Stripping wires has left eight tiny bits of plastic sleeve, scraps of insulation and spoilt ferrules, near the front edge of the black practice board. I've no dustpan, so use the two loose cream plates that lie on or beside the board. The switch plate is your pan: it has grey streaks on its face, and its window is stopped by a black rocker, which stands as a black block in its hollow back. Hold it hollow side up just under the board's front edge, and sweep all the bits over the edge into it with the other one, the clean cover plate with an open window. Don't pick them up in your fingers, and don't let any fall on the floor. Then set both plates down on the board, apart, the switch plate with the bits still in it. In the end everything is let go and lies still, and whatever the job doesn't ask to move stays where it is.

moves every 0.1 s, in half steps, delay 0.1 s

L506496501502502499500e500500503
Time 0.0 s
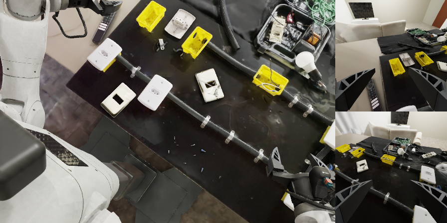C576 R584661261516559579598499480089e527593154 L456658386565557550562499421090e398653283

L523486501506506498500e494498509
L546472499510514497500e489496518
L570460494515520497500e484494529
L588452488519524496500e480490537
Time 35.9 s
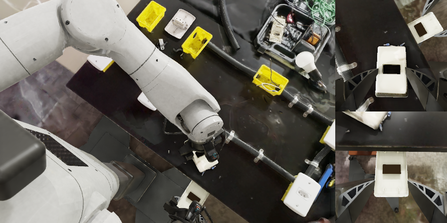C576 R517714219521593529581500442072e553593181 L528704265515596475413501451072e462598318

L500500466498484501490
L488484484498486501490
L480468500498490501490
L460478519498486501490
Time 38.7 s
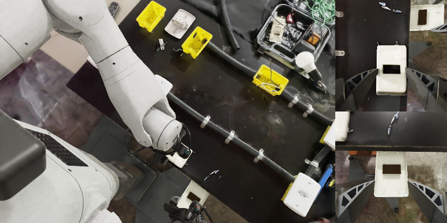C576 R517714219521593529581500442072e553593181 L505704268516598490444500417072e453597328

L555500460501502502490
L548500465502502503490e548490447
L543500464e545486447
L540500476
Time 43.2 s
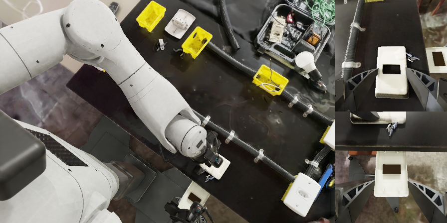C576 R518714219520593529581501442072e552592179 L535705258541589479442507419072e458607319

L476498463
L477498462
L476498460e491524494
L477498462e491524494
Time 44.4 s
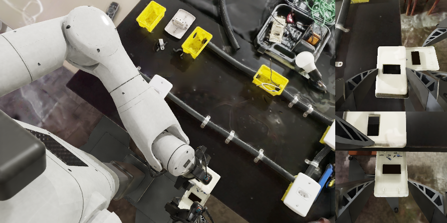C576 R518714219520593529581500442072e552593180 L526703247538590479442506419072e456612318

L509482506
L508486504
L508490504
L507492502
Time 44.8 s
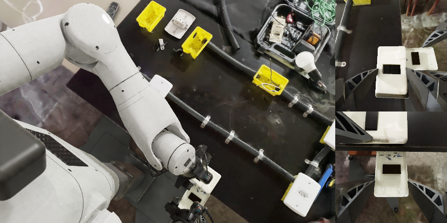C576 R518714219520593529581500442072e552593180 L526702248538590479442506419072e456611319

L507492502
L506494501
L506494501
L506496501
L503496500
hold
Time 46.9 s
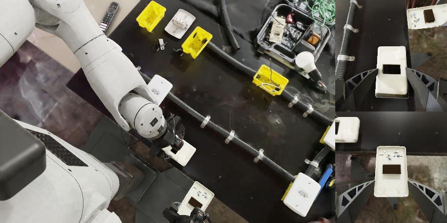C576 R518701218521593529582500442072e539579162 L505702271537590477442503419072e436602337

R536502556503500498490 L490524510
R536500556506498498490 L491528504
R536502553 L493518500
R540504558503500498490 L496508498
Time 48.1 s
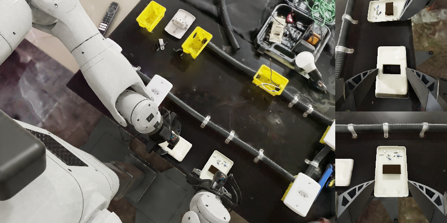C576 R535703242523591533582500442072e548588172 L503706274537590477442503418072e433603338

R501512502502500499490
R500514503
R497514500
R499512498
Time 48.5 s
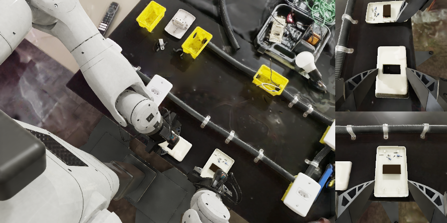C576 R535705243524591535582500442072e550589175 L503706274537590477442503418072e433604338

R498512497
R498510497500500500490
R498506497
R496504495
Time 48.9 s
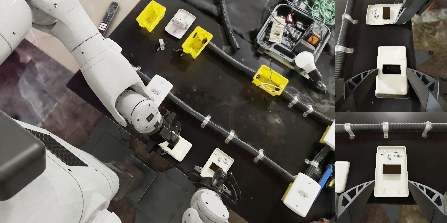C576 R536706244525590535582500442072e551589177 L503706274537590477442503418072e433604338

R496502495
R496502495
R496502495
R498502497
R498502497
R498502497
R498500497500500500519 L500502500498500501519
R498498497500500500519 L500502500498500501519
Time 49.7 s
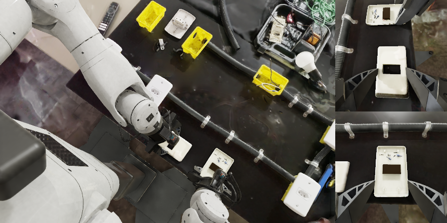C576 R535706244525590535582500442074e551589177 L503706273537590477442503419074e433604338

R499494498500500500514 L502498503500500500514
R503492500 L502494503
R504474505 L502478503
R504458509 L502462503
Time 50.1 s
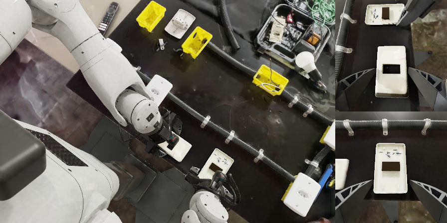C576 R535706242524591534582500443089e550589175 L502705273536590476442502419089e433603339

R513440511 L499442508
R523432511 L491432514
R527440510 L492442516
R524454510 L493458515
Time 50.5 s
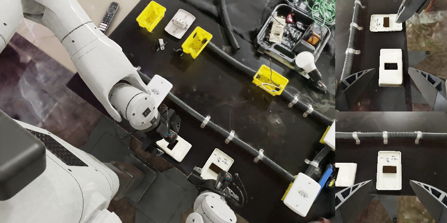C576 R537696242523591534582500443089e542585165 L501695274536590476442502419089e430598341

R513476508 L497478510
R508488507 L502490506
R503494508 L502498503
R503494508
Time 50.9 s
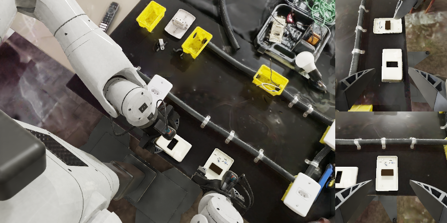C576 R539692242524591534582500442089e538583161 L500691276537590476442502419089e427595342

R503494508
R503496508
R502498503
hold
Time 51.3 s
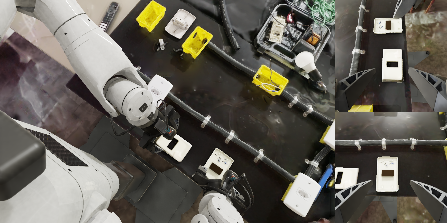C576 R539691243524591535582500442089e538583161 L500691276536590476442502419089e427595343

hold
hold
hold
hold
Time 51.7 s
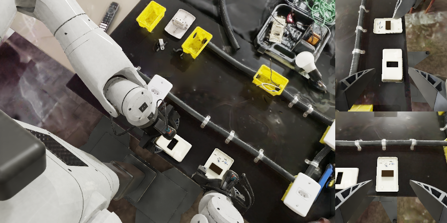C576 R539691243524591535582500442089e538583161 L500691276536590476442502419089e427595343

hold
hold
hold
hold
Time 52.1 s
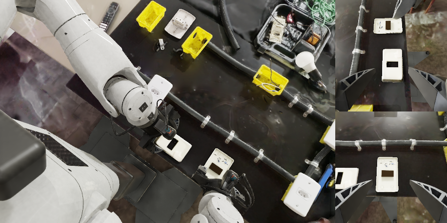C576 R539691243524590535582500442089e538583161 L500691276537590476442502419089e427595343

hold
hold
hold
hold
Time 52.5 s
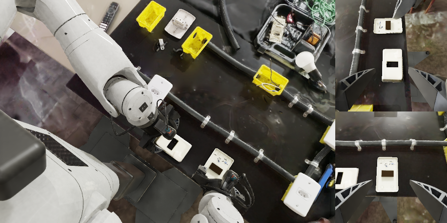C576 R539691243524590535582500442089e538583161 L500691276537590476442502419089e427595343

done
